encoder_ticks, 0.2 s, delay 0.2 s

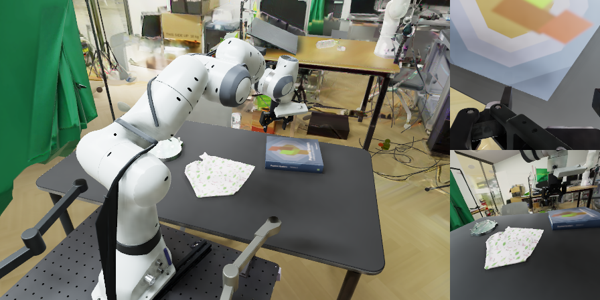R joints -17 57 6 -65 5 126 -57, 776 -158 102, 12 10 -99, -64 77 0, 87. Camera -403 -414 778, 77 32 -55, 39 -92 0
1854,2694,2113,1306,2102,3486,1404,87

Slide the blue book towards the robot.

1782,2846,2245,1406,2212,3643,1272,87
